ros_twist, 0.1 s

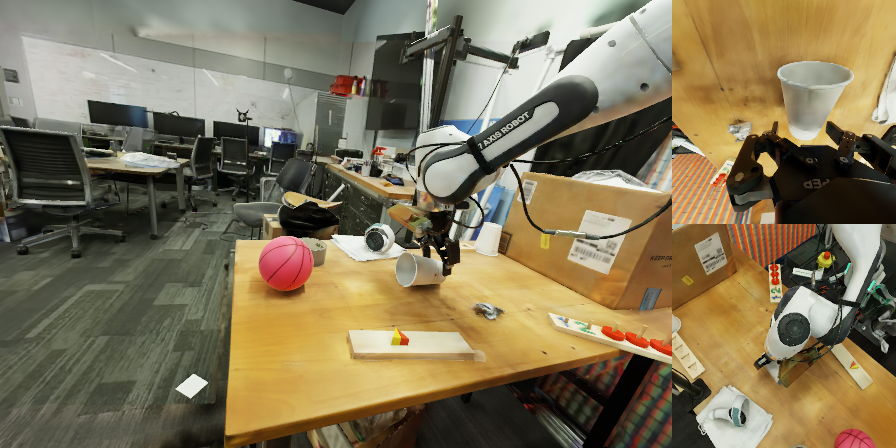R 626 67 50, 0 -27 -96, 100 -1 0, 80. Camera 91 535 330, 91 -30 -29, -28 -95 13

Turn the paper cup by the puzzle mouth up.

twist: {linear: {x: 0.000, y: 0.001, z: 0.004}, angular: {x: -0.20, y: 0.00, z: -0.01}}
gripper: {position: 0.079}
